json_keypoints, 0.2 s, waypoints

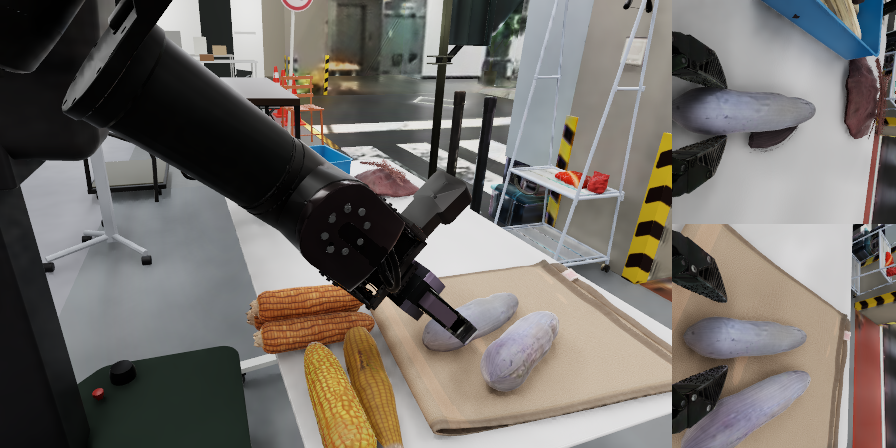R 496 -398 46, 65 29 -70, 29 -95 -12, 73. L 348 147 21, 67 22 -70, 32 -95 0, 53. Camera 189 -874 426, 26 88 -40, 96 -28 0
{"right": {"points": [417.8, -433.1, 130.2, 482.3, -353.7, 52.0, 509.7, -442.2, 40.5]}, "left": {"points": [267.5, 120.3, 105.6, 360.0, 112.9, 21.3, 336.7, 181.6, 21.0]}}

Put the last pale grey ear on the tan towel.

{"right": {"points": [378.8, -350.2, 164.3, 443.3, -270.5, 86.3, 471.5, -359.1, 75.3]}, "left": {"points": [266.4, 123.0, 97.3, 362.2, 106.0, 12.8, 331.8, 195.0, 12.8]}}
